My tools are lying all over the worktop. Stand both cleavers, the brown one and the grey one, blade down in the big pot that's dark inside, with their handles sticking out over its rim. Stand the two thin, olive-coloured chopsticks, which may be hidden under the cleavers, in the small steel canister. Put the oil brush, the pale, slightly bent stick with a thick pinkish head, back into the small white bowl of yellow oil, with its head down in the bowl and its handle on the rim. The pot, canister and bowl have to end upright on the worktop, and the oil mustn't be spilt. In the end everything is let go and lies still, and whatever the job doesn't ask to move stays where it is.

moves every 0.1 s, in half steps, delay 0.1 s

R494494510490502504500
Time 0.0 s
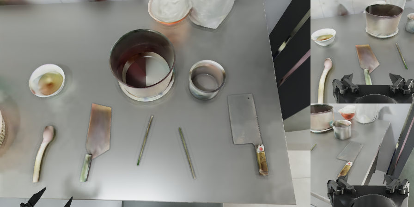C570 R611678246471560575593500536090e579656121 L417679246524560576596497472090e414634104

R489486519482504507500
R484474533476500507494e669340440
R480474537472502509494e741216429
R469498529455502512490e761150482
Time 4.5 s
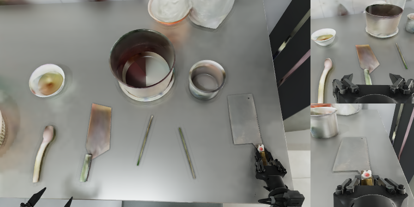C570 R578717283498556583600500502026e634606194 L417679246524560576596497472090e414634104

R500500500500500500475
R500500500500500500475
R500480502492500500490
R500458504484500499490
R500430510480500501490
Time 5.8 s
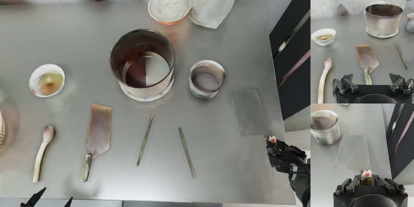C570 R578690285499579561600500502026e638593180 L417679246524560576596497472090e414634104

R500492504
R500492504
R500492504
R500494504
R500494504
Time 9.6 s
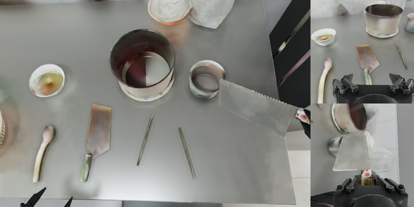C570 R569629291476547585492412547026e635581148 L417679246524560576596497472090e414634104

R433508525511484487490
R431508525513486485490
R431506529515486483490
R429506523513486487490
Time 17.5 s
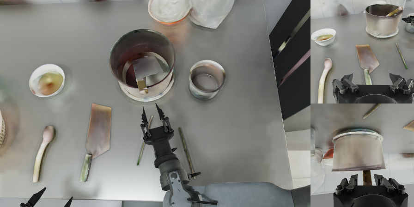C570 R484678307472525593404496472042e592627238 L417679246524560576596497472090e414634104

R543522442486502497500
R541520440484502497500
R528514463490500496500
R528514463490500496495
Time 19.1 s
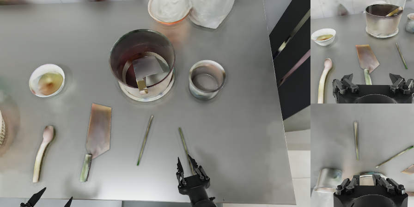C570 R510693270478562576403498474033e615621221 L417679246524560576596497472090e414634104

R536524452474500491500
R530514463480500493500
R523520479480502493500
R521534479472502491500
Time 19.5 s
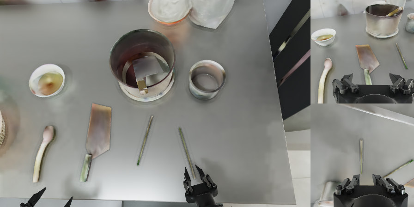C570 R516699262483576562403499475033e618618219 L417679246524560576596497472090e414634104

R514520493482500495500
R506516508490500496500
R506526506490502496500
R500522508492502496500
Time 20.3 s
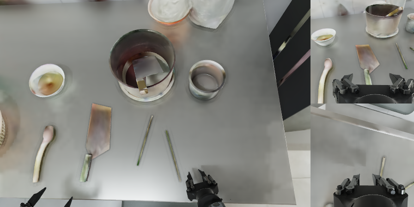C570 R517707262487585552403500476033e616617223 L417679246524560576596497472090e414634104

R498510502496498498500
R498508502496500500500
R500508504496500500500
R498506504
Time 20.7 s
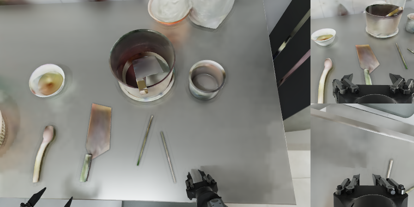C570 R517709261487586549403500475033e615616224 L417679246524560576596497472090e414634104

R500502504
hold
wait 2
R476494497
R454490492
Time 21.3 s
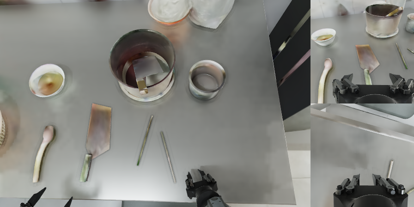C570 R515709262488586549403500476033e612618226 L417679246524560576596497472090e414634104

R429494487
R423502484498496500500
R443504487e444508545
R458514494e456500536
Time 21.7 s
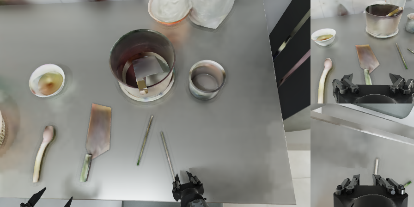C570 R504709259487587548403500475033e603622233 L417679246524560576596497472090e414634104

R466524502
R474530503
R486532505
R496528506e485496513
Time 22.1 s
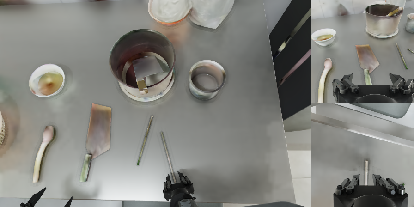C570 R500715261487587548403500474033e597623237 L417679246524560576596497472090e414634104

R498526506e487492515
R498514504502500500468
R500508502502500500468
R500504498500498500480
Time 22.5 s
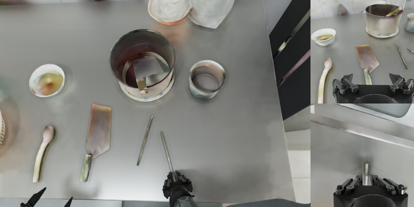C570 R499717261487586549403500474004e596623238 L417679246524560576596497472090e414634104

hold
R502486498498502500500
R502470498
R498448502496504506497e511458512
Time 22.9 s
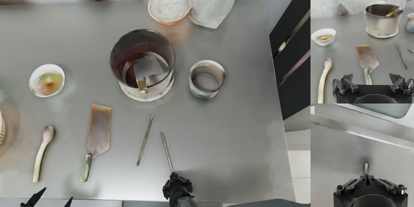C570 R499714260487587547403499475004e597620238 L417679246524560576596497472090e414634104

R498436504496506510497e517448511
R500418510495510512497
R500410504491512514497
R500406510493514518497
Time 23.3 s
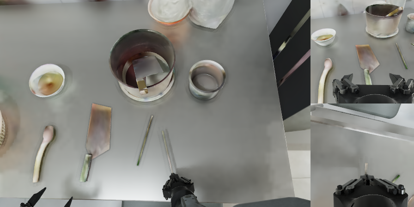C570 R499701260483589543402490482004e601612239 L417679246524560576596497472090e414634104

R502410508491516518497e539444486
R502446508494510510497e522456495
R501474514
R500496502
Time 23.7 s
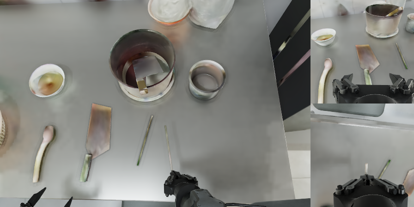C570 R499690261479589540402482489004e606606237 L417679246524560576596497472090e414634104

hold
hold
R511488522496506508497
R524480545493512514497
R539474570491518514497
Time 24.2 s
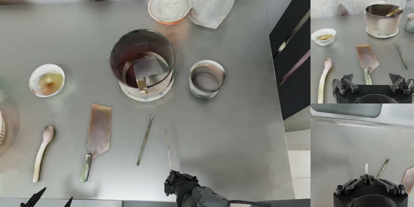C570 R500688264475589538403476492004e610604234 L417679246524560576596497472090e414634104

R541472572489518517497
R535474566493516514497
R539476566493516514497
R535474564491516516497
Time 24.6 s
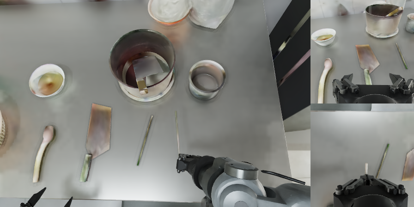C570 R506684275468589533406465503004e618601226 L417679246524560576596497472090e414634104

R541474572491518514497
R539474570491518514497
R539472570491518516497
R537472568491516516497
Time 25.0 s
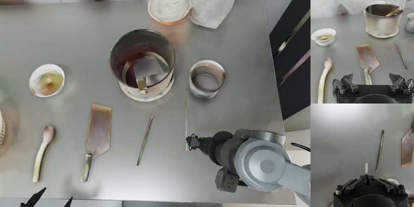C570 R512678287461587530412455517004e622599221 L417679246524560576596497472090e414634104

R539474570491516516497e510484490
R537474570491518516497e506484494
R539476566491518514497
R535478564489516517497
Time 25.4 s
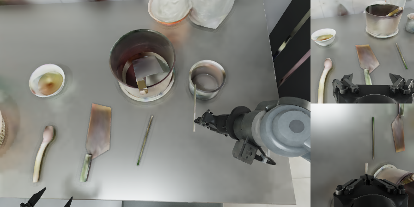C570 R519673301453584527422446532004e624597219 L417679246524560576596497472090e414634104

R535476570487518519497
R531482561491516514497
R523492555489516517497
R517502555485518523498
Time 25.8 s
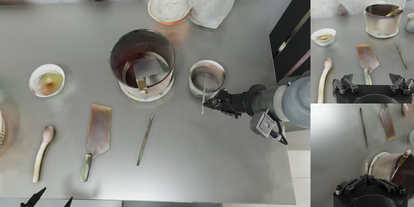C570 R524670311446580526432441543004e623598220 L417679246524560576596497472090e414634104

R517522555483522525498
R510538546483522525500
R504552536483522523500
R502556532483520521500
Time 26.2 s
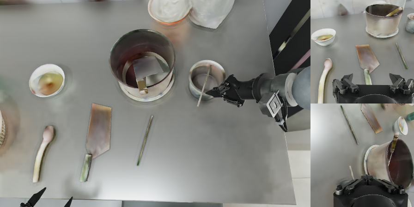C570 R527675321436572526452436560000e621601222 L417679246524560576596497472090e414634104

R500500500500500500500
R500500500500500500500
R494494508498504506500
R506516504
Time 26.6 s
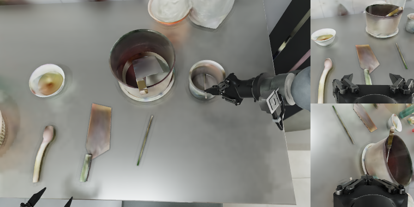C570 R527677323434570527457436563000e620603222 L417679246524560576596497472090e414634104

R498506498
R496502498
R496502498
R513496483 L476510509500498500494
R531488469 L453520518500496500494
R546484462 L437526525502494500487
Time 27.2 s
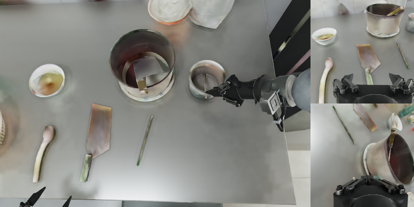C570 R530676319434571526457436564000e623602219 L411682249523560577596497474083e411634106

R550480462 L433526525502494500490e457496520
R541482468 L443522521502494500494e455486516
R543480468502500500514 L443528517500494502488
R544478462502500500511 L439532519500494502489
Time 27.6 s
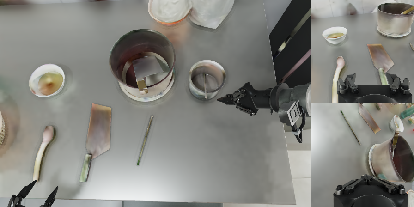C570 R537673312434570526456436563002e628600211 L401685252520559578597498477073e405635110

R548478464500502500509 L439528523500494500492
R548478464500502500514 L441528525500494500487e465500526
R548478462502500500513 L439530525502492500488e465498526
R548478462502500500509 L441532521502492500492
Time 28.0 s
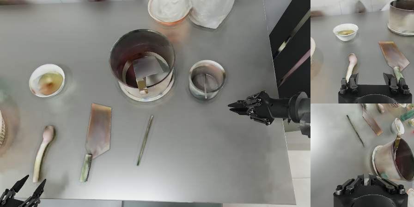C570 R545670304434570526456436563022e633597202 L388691258516558580598499482056e400637114

R550478462500502500516 L445540523502490500494
R548478462500502500514 L451542526502488500500
R545480468500502500509 L459542522502490500500
R529486479 L473528513502494500500e489504515
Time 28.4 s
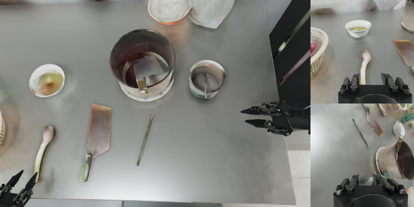C570 R554666296434570526457436563037e636595192 L379698262510557582599499489050e398640119

R523488483502500500513 L484528509500494500500e490502510
R521488481502500500512 L492530508
R523490485500502498508 L496530508500496500500
R517490487 L492524508
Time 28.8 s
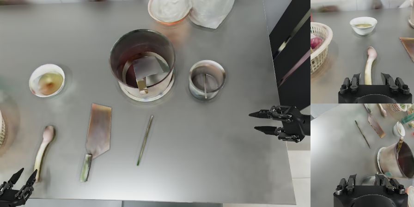C570 R558664293434571526457436564049e637594187 L376704264507557582600500492050e397641121

R512490491 L498520506500496500500
R512492491 L496514506
R510494494 L500512504
R510494494 L496512504
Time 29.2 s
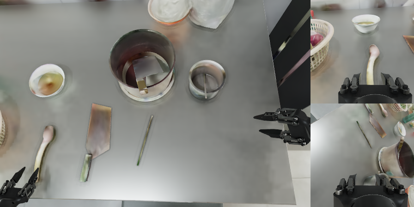C570 R560663291434571526457436564049e638593185 L375707265505557582600499494050e398643122

R508494494 L498512504502498500500
R508494494 L498510504
R508494496 L498510502
R506496498 L498506502
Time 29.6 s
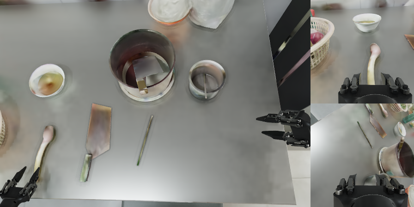C570 R561663290434571526456436564049e638593183 L375709265505556583600499495050e398644123

R502496500
hold
hold
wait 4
L500518510
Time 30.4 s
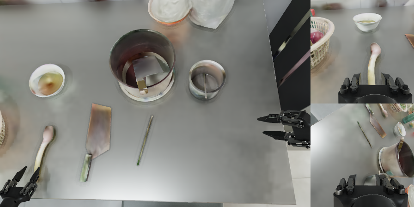C570 R561662290434571526456436563049e638593183 L375709266505556583600499495050e398645124

L503534518
L503536518
L501528514
L498522510
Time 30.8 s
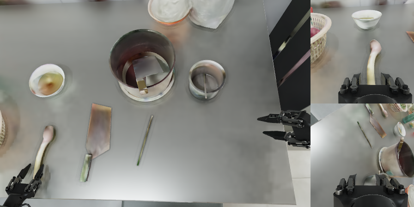C570 R561662290434571526457436563049e638593183 L375716269505556583600499495050e398647127

L500520508
L500512506500502500460
L500502502500502500460
L498498500500500502461
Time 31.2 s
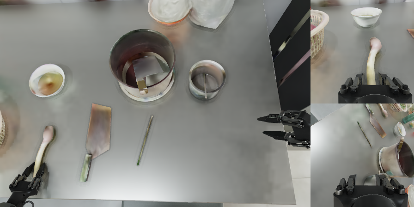C570 R561662290434571526457436563049e638593183 L375718270505556583600499494020e398648129

L498500500500500500480
L500500500500500500482
L500500500500500500482
L500500500500500500482
L500484498498500502490
L500468498498500504490
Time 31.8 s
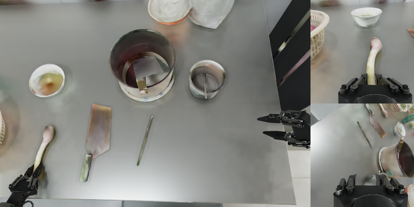C570 R561662290434571526457436563049e638593183 L375717270505557582600500494018e397647129

L498446502498502508490
L498436502496504510490
L498420502493506516490
L500412502491506518490
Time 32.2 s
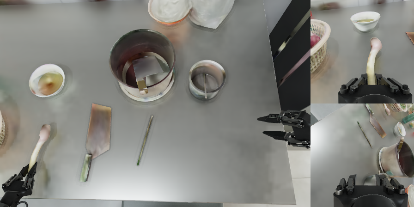C570 R561662290434571526457436563049e638593183 L375704270502561579599509491018e392642127

L502406506493508522490
L502412504493508522490e450444500
L502448502497506512490e464458500
L502482500498504504490
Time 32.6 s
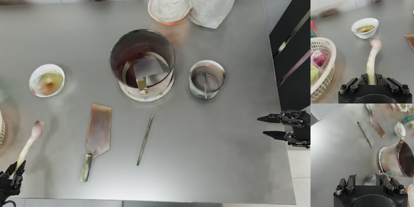C570 R561662290434571526457436563049e638593183 L375690270498564577597519486018e387636127

L500502496
hold
hold
hold
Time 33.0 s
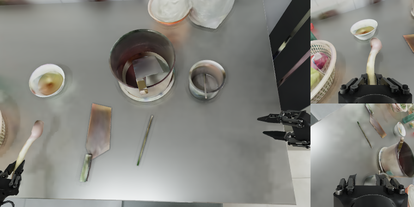C570 R561662290434571526457436563049e638593183 L375690271498565576597520486018e383634130

L495496528498502506490
L493492556494502510490
L494486574495504512490
L494488574495504512490e434464583
L493492566494504510490e436450579
